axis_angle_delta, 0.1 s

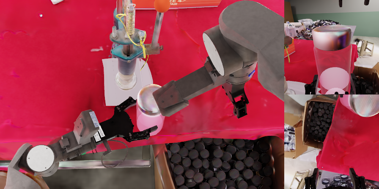R 438 -62 269, 12 -22 -97, 78 62 -4, 69. L 390 89 105, 67 -74 -2, -74 -67 0, 70. Camera 134 71 943, 34 5 -94, 31 -95 6

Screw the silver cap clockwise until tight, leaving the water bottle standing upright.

right position: 0.0 -0.5 0.2; rotation: -0.87 0.18 -0.46 0.3; gripper: 7.0
left position: -0.5 1.4 0.1; rotation: -0.01 0.00 1.00 1.5; gripper: 2.8
